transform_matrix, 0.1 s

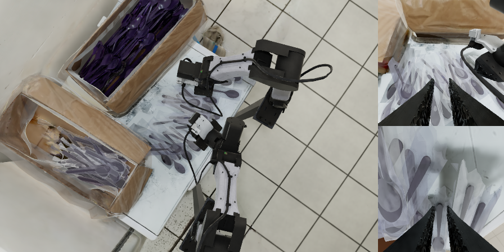R 257 -185 15, 2 5 -100, 32 -94 -4, 24. L 220 -35 114, 79 -12 -61, -16 -99 -2, 29. Camera 202 21 1138, 2 -4 -100, -87 -50 0
right matrix: 0.946 0.325 0.016 0.257 0.324 -0.945 0.046 -0.185 0.030 -0.039 -0.999 0.015; gripper: 0.024
left matrix: 0.596 -0.159 0.787 0.220 -0.109 -0.987 -0.116 -0.035 0.795 -0.016 -0.606 0.114; gripper: 0.029

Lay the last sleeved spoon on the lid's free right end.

right matrix: 0.939 0.344 0.029 0.259 0.344 -0.939 0.015 -0.190 0.033 -0.004 -0.999 0.015; gripper: 0.025
left matrix: 0.597 -0.160 0.786 0.220 -0.110 -0.987 -0.117 -0.035 0.794 -0.017 -0.607 0.114; gripper: 0.028
